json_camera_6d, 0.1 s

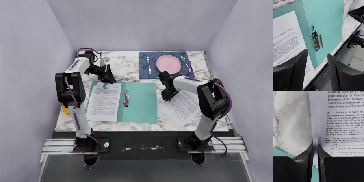R 207 58 930, 21 34 92, 59 70 -39, 8. L -160 -66 883, 75 25 62, 67 -22 -71, 39. Camera 852, 0 -49 -87
{"right": {"position": [0.207, 0.058, 0.930], "rotation": [0.777, -0.627, 0.054, 0.594, 0.703, -0.392], "gripper": 0.008}, "left": {"position": [-0.160, -0.066, 0.883], "rotation": [0.036, -0.943, 0.330, 0.665, -0.224, -0.712], "gripper": 0.039}}

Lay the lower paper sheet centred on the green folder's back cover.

{"right": {"position": [0.209, 0.056, 0.919], "rotation": [0.779, -0.624, 0.056, 0.588, 0.698, -0.410], "gripper": 0.000}, "left": {"position": [-0.160, -0.066, 0.883], "rotation": [0.036, -0.943, 0.330, 0.665, -0.224, -0.712], "gripper": 0.040}}
